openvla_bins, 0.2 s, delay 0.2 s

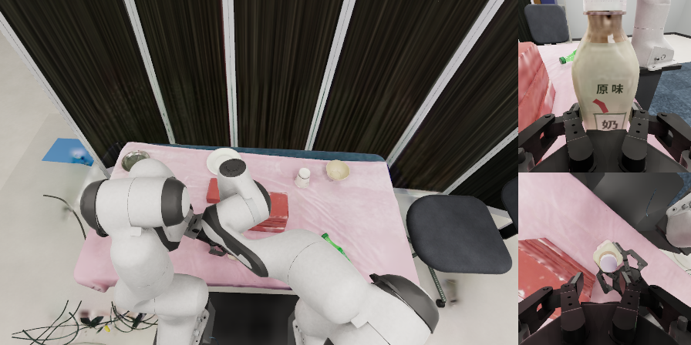R -78 177 997, -3 58 81, -80 47 -37, 50. L -92 287 1129, 88 45 18, -28 78 -56, 54. Camera 1204, 3 -57 -82

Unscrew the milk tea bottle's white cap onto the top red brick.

126 133 128 129 128 127 150 128 130 131 128 128 128 41
